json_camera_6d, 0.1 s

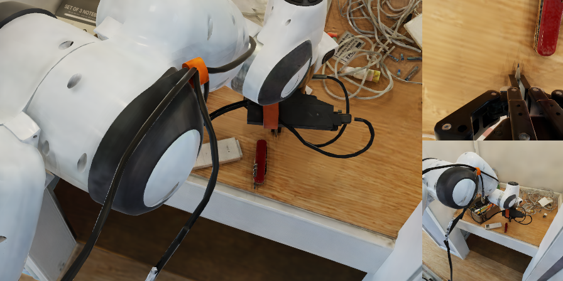R 121 -29 1081, 0 51 86, -100 -6 4, 7. Camera 930, 0 -51 -86
{"arm": {"position": [0.121, -0.029, 1.081], "rotation": [-0.077, 0.859, -0.507, -0.997, -0.064, 0.042], "gripper": 0.007}}

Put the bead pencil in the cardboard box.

{"arm": {"position": [0.119, -0.042, 1.057], "rotation": [-0.075, 0.855, -0.513, -0.997, -0.066, 0.037], "gripper": 0.000}}
